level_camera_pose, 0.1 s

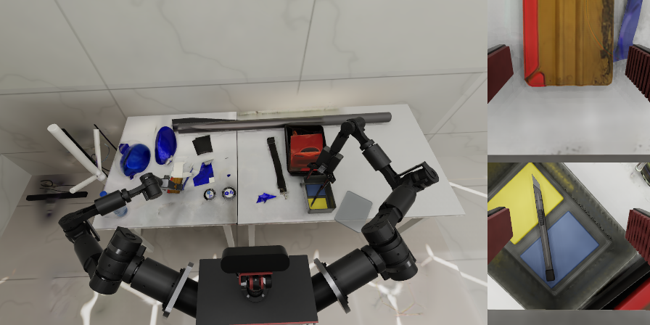R 337 1166 638, -23 95 -22, -74 -2 67, 84. L -435 1267 670, 2 94 34, 100 0 -6, 83. Camera 1289, -2 83 55, 100 3 0
R584791409477595478426498567084 L391817418502594534600500494083

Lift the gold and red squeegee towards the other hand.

R584791409477595478426498567086 L391819417502594534600500494086
